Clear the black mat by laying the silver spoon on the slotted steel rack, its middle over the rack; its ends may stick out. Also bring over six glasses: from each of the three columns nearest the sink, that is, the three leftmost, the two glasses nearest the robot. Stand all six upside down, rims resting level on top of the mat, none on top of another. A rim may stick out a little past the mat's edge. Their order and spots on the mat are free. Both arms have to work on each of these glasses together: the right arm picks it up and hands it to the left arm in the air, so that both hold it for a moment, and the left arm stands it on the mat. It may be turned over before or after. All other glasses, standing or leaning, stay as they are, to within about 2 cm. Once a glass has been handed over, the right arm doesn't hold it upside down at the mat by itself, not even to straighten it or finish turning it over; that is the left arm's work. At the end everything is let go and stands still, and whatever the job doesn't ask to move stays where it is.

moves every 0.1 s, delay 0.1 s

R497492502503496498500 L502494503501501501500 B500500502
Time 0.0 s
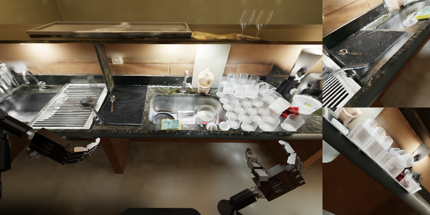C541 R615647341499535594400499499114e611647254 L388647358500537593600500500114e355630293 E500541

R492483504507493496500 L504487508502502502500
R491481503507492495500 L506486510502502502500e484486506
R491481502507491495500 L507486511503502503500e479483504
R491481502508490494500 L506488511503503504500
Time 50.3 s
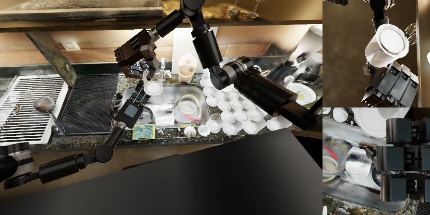C557 R483609359544590498585458467000e556594345 L463625351527404488586518548114e379629266 E486557

L512504498497506494500
L512504498497507494500
L513505498496507493500
L512504497496506494500
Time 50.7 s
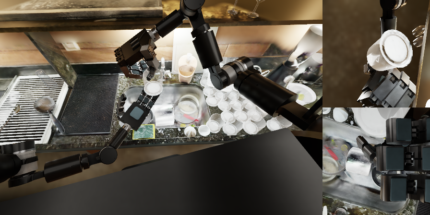C557 R483609359544590498585458467000e556594345 L468627351515401492592511538114e382629267 E486557

L512504497496507494500
L512504498496507494500
L512504498497506495500
L511502498497506495500
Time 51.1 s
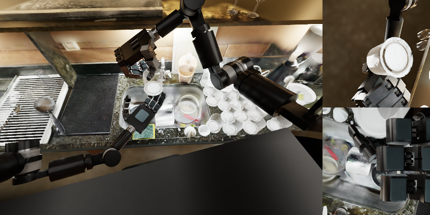C557 R483609359544590498585458467000e556594345 L473630350504400497596503529114e385629268 E486557

L511499497497506495500
L510499498496505496500
L509499498497504496500
L506501500498503497500
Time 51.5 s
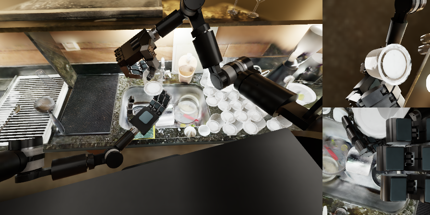C557 R483609359544590498585458467000e556594345 L477631349497400503598498521114e388628270 E486557

L516492497498504497500
L524485496496505496500
L515490498497503498500
L503497500
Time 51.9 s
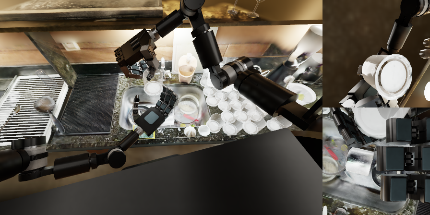C557 R483609359544590498585458467000e556594345 L485627348492401507599493515114e390627271 E486557

hold
hold
hold
L500491502
L500482504500500502500
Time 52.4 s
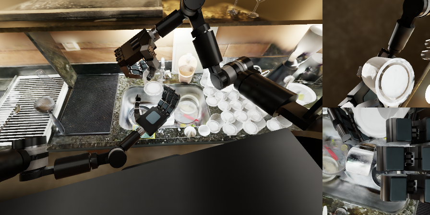C557 R483609359544590498585458467000e556594345 L486625348492401508599493514114e390627271 E486557

L499479504500500502500
L499479503500500501500
L500479501
L500479501
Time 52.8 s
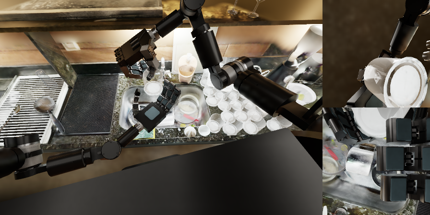C557 R483609359544590498585458467000e556594345 L486617349495400507599496515114e386626273 E486557

L501488502499500500460
L502496502499500500460
L503497501499500500485
L504497501500500500480
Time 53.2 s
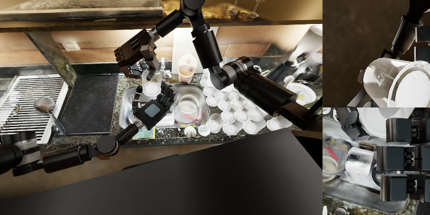C557 R483609359544590498585458467000e556594345 L486612349496400508599497515067e385625275 E486557

L504497501
L504496501
L502498500
hold
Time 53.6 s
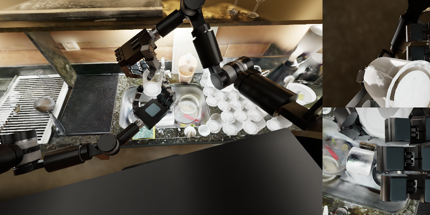C557 R483609359544590498584458467000e556594345 L487612350496400508599497515057e385624275 E486557

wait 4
R500500500500500500533
R500499500500500500533
R500499500500500500511
hold
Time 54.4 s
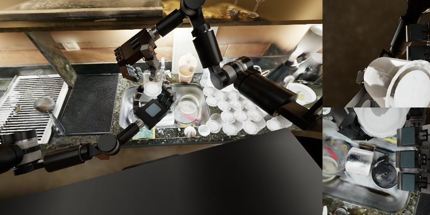C557 R483609359544590498585458467035e555593345 L487612350496400508599497515057e385624275 E486557

R500494500 L500505500
R500488500 L500511500
R500487499 L500513500
R500487498 L500514500
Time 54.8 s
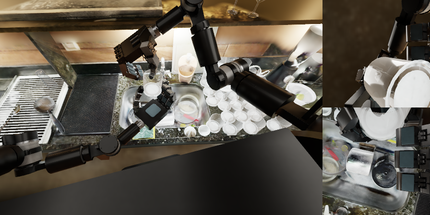C557 R483606359544590498585458467033e551591342 L487614350495400508599496515057e387625274 E486557

R499486499 L501513499
R500485500 L502511498
R506490499 L497505498505498505500
R512495498 L491501498509497510500
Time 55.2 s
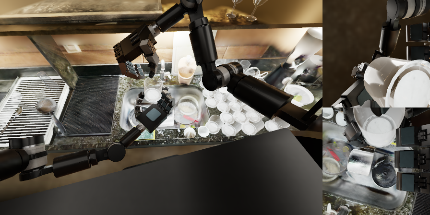C557 R483607358544590497584458466033e546592338 L487626349497400507599498514057e389630272 E486557

R511498498 L489501500508497508500
R511498498 L489501501508496508500
R513497498 L489501499509496510500
R511497499 L489502500507497508500
